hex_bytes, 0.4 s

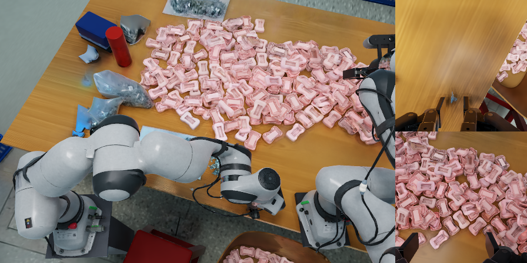R 527 817 589, -2 88 47, 100 0 4, 90. L 199 1207 249, -2 100 -1, 16 -1 -99, 28. Camera 1225, 0 90 43, 100 0 0

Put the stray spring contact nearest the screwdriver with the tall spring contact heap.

8008008008008008000008027FE8017FA7FB7FBB0B
